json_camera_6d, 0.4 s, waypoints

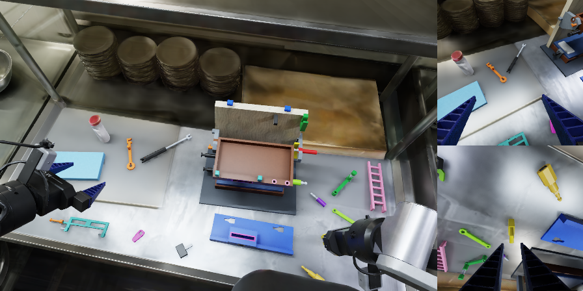R 290 232 771, -4 31 95, -98 18 -11, 28. L -319 69 728, 43 -30 85, 86 43 -28, 103. Camera 851, 0 -51 -86
{"right": {"position": [0.290, 0.232, 0.771], "rotation": [0.208, 0.933, -0.295, -0.977, 0.184, -0.106], "gripper": 0.028}, "left": {"position": [-0.319, 0.069, 0.728], "rotation": [0.286, -0.852, -0.438, 0.857, 0.432, -0.281], "gripper": 0.103}}

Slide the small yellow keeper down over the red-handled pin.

{"right": {"position": [0.290, 0.240, 0.790], "rotation": [0.195, 0.935, -0.296, -0.980, 0.173, -0.100], "gripper": 0.029}, "left": {"position": [-0.319, 0.069, 0.728], "rotation": [0.286, -0.852, -0.438, 0.857, 0.432, -0.281], "gripper": 0.103}}
